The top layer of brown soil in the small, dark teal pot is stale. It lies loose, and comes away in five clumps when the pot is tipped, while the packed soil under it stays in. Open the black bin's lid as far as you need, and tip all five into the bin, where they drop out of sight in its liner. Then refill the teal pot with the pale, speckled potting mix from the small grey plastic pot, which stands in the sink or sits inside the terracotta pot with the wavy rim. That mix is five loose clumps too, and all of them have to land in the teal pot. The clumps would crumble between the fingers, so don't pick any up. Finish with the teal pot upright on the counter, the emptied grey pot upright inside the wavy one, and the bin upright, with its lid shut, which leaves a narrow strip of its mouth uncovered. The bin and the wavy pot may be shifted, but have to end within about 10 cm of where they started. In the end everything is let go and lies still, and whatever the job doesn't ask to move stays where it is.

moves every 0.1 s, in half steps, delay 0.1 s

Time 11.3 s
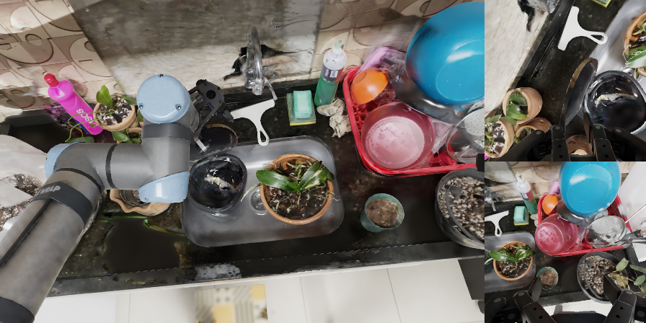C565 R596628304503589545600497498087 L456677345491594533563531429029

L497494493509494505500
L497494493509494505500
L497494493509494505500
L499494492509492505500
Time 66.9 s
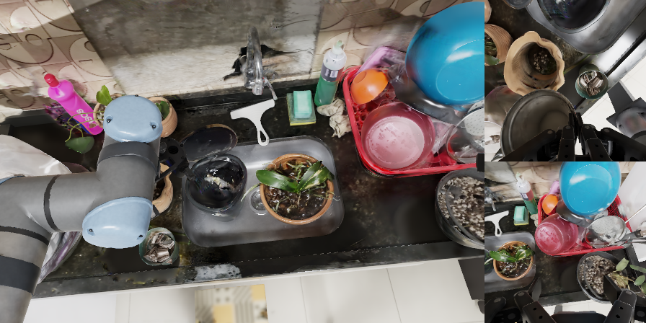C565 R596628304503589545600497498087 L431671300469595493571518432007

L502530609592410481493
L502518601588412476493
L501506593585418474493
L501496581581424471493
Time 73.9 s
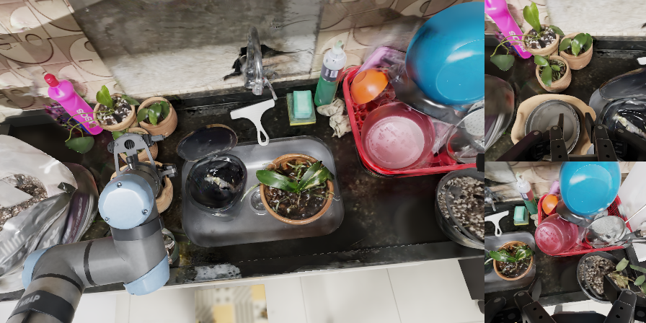C565 R596628304503589545600497498087 L430682325477583551596510527034

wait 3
L502502500500504500500
L505502509496508501500
L512502518490518503500
L518502531481528505500
L524502544475540508500
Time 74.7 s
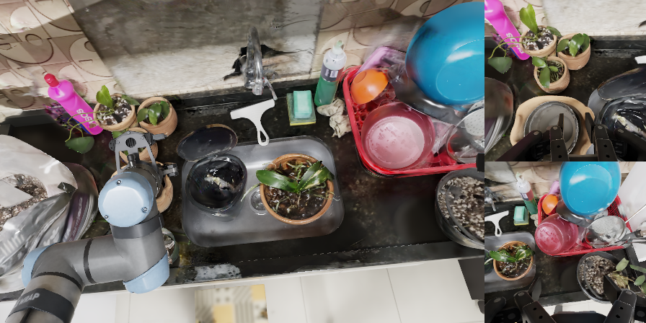C565 R596628304503589545600497498087 L431682326479584550597511522034

L532502555468552510500
L541502565462562509500
L547502569458572508500
L554502572457580506500
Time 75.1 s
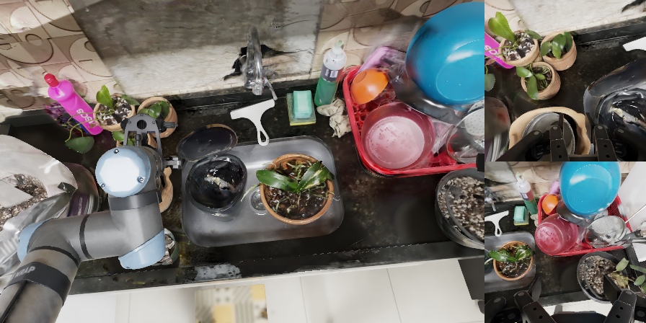C565 R596628304503589545600497498087 L435682333486589542599517498034

L558502573455586504500
L564500574455592502500
L567500570456596498500
L569498567458596494500
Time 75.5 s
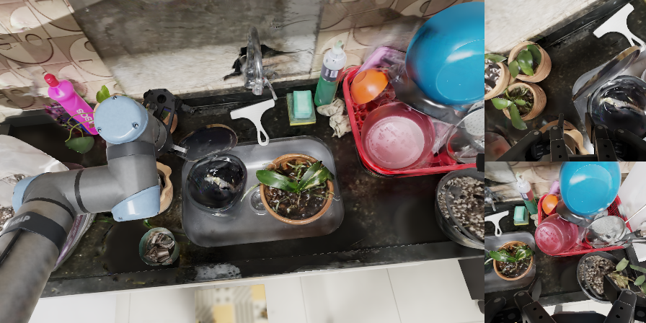C565 R596628304503589545600497498087 L442682342497596528590515460034

L570496561461596490500
L569494554464594487500
L568492548468590485500
L565492542472584482500
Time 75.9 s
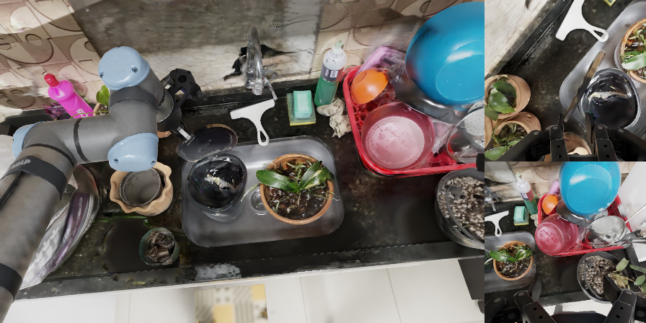C565 R596628304503589545600497498087 L451681349509599510567502426034

L559490537474576482500
L554490530479568481500
L547492525482556483500
L538494520486546484500
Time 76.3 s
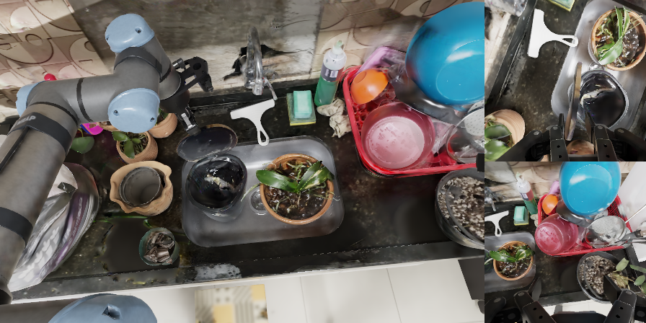C565 R596628304503589545600497498087 L458680354517598496541489409034

L527496512490532488500
L517498508493520491500
L510498503497512495500
L506500503498506498500
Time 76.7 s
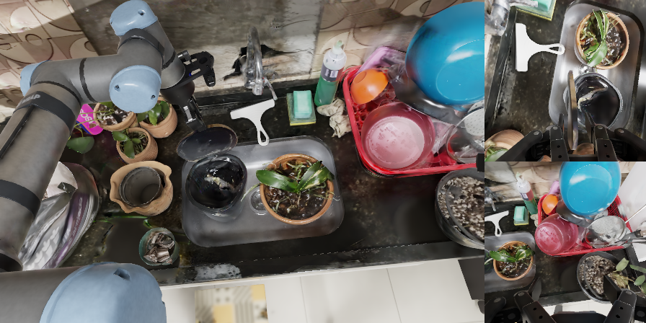C565 R596628304503589545600497498087 L461679355521597490528484405034

hold
hold
hold
hold
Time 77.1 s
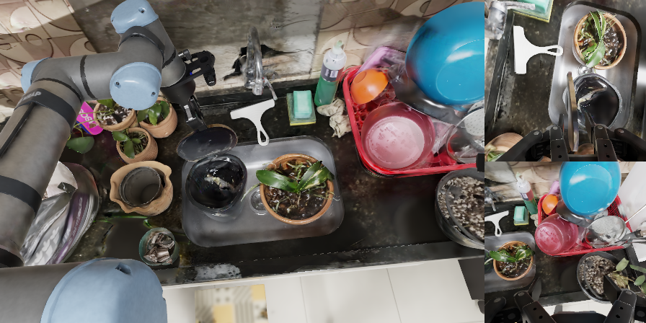C565 R596628304503589545600497498087 L461679355521597489527484405034

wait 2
L500510498500496500500
L501522496500494500500
L501534494500492500500
L501542492500494500500
L501544490
L501546490
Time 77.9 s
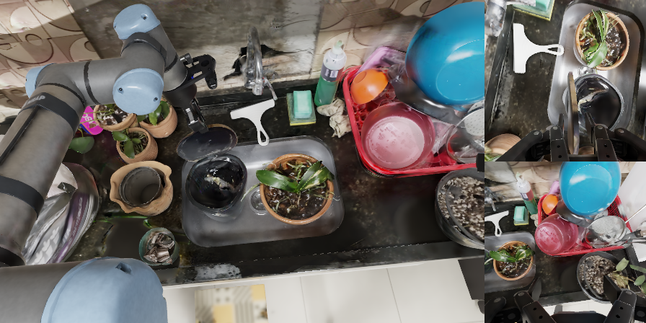C565 R596628304503589545600497498087 L461683355521597490529484406034

L501548490
L501548492
L501538492500500500466
L501526494502500500466
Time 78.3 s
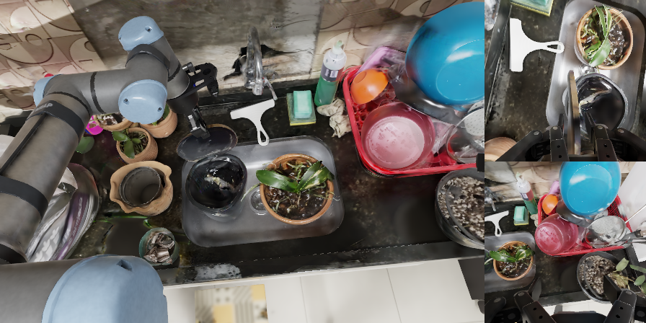C565 R596628304503589545600497498087 L462689354521597490530484406034

L501514490506500503466
L504506488512500504490
L505500479521500507478
L508498471531500510485
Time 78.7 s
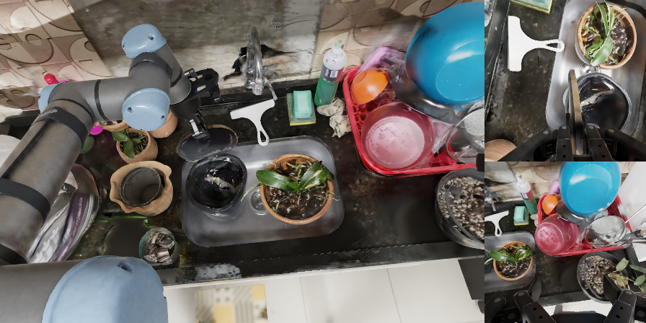C565 R596628304503589545600497498087 L462691353521598493530487405016

L509498463537500511484
L512500459540500514484
L512500457542498514490
L512502455544498514490
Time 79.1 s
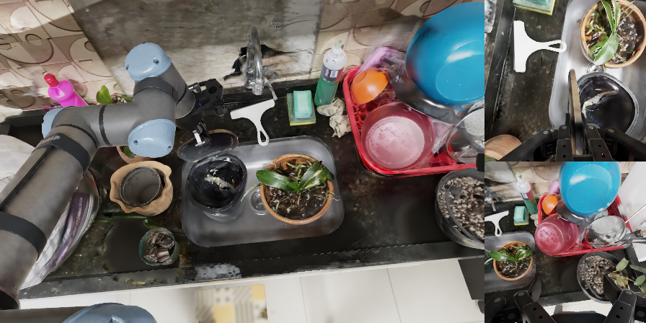C565 R596628304503589545600497498087 L463690349516598509530504405015

L512504455544498514490
L512506455546500515490
L512508457546500515490
L512510457546500515490
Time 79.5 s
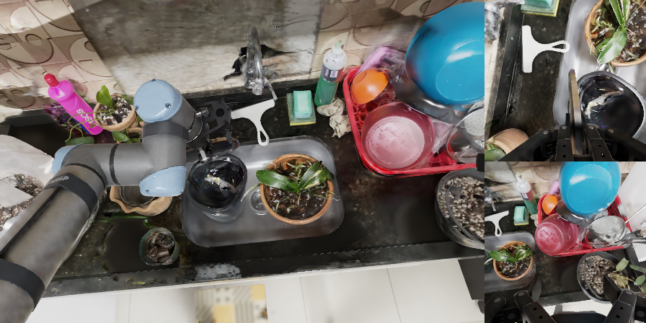C565 R596628304503589545600497498087 L465691344509596527530523407015

L512512457546500515490
L512514457546500515490
L510516459544500514490
L510518459544500514490
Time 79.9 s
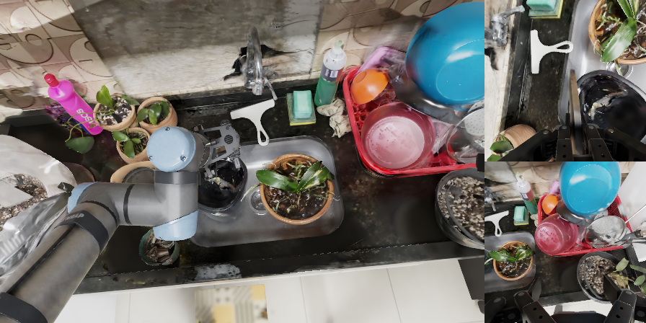C565 R596628304503589545600497498087 L466693340504589545527543414015

L510520461544500514540
L510522461546500515540
L509524463543500512540
L509526463541500512540
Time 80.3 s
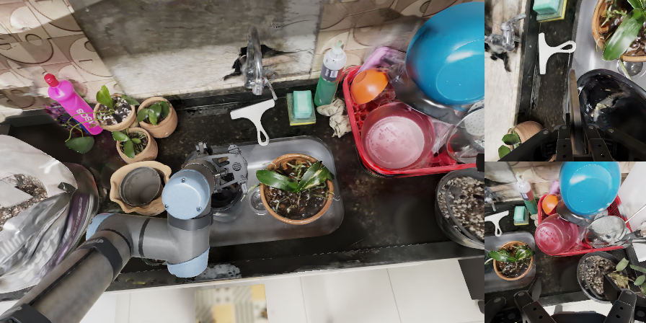C565 R596628304503589545600497498087 L468695335499579561524560423022

L511526463525498508540
L513528466512498504540
L515530466500498500534
L515532466490500497532
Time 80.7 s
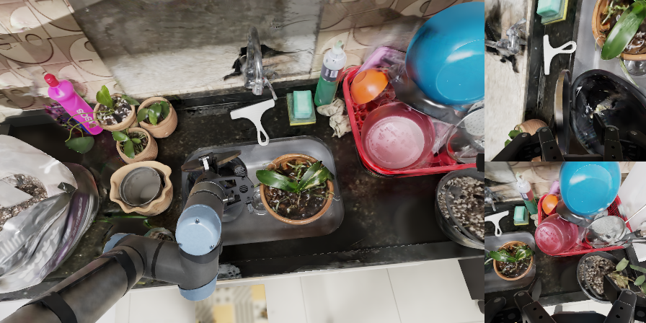C565 R596628304503589545600497498087 L469699331496573569522567430060

L517532466486500496527
L517534466485500494515
L517532466483500493500
L517532466483500493500
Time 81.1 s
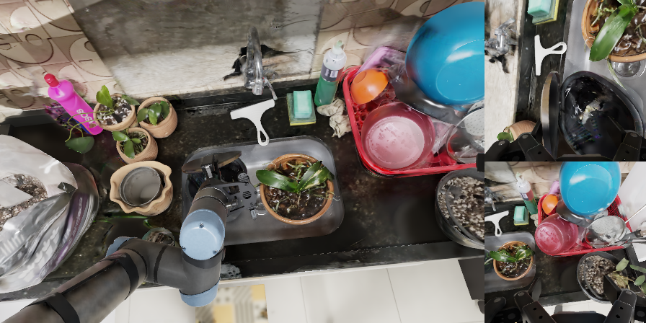C565 R596628304503589545600497498087 L471703328498577564524563426087

L517532466479500493500
L517532464477500493500
L516530462467500489500
L516526462462500486500
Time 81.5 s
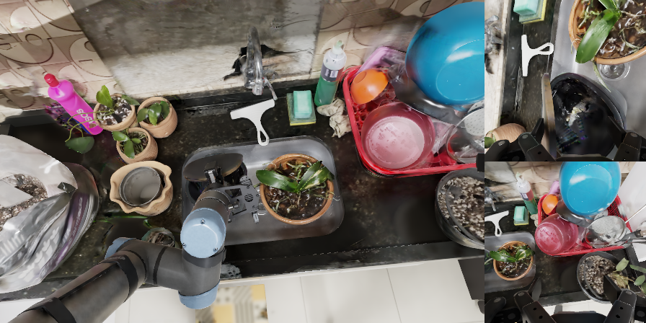C565 R596628304503589545600497498087 L473707323500582557525555420087

L514526462458500486500
L509528463456498486500
L509530467460498486500
L506534471461498488500
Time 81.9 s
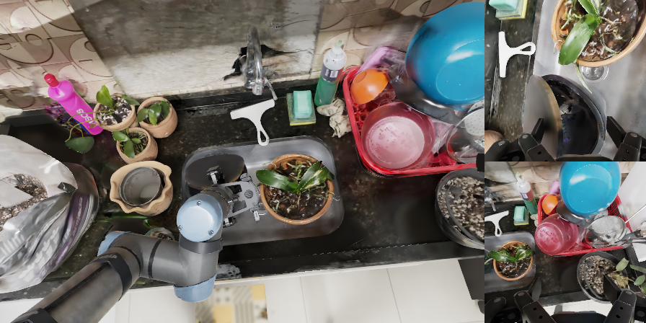C565 R596628304503589545600497498087 L475711319505591541528538412087

L506536475469498490500
L505538480475498492500
L502536484481500493500
L502536488486500496500
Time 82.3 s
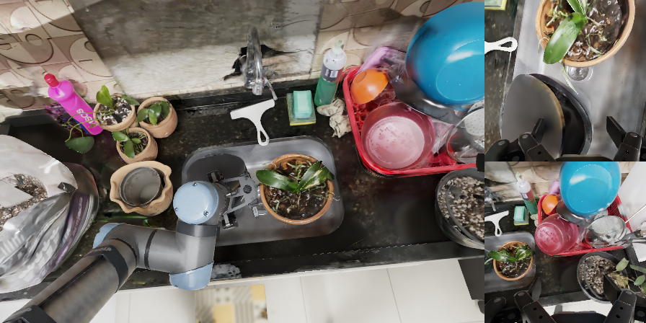C565 R596628304503589545600497498087 L476715316509595529529526408087

L499532492490500497500
L499528496492500497500
L498518498
L498508500
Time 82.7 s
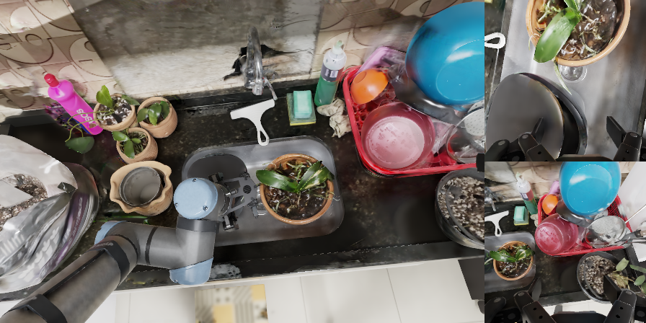C565 R596628304503589545600497498087 L477719315510596525529521407087

L498492500
L498478500
L498466502
L498456502
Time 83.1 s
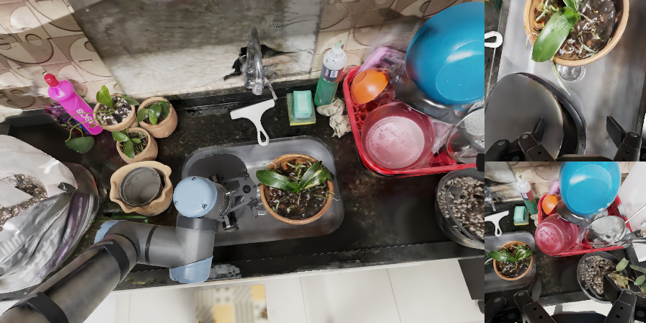C565 R596628304503589545600497498087 L477718314511596524529520407087

L498452502
L496450501
L496450501
L496450501
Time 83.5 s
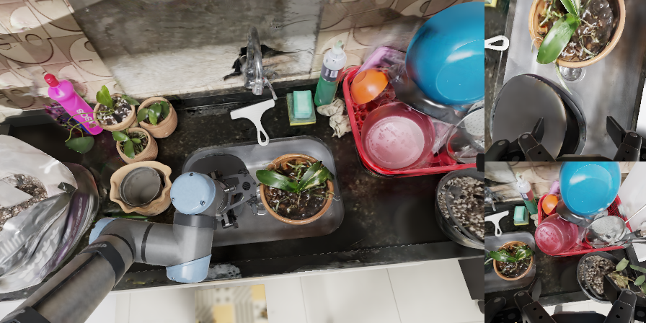C565 R596628304503589545600497498087 L477712314511596524529520407087

L498448502
L498448502
L498460502
L498472502
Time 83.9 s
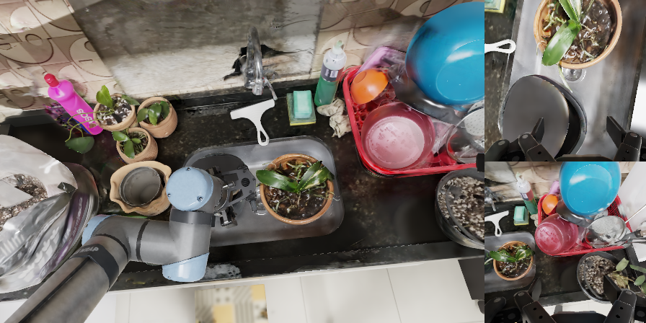C565 R596628304503589545600497498087 L477707314511596524529520407087

L498484502
L498490502
L498496502
hold
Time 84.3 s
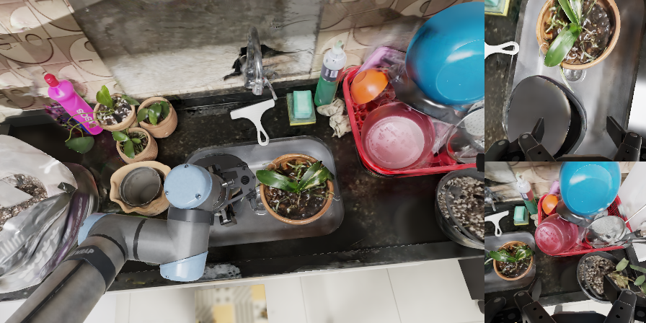C565 R596628304503589545600497498087 L477705314511596524529520407087

hold
hold
hold
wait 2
L500504498
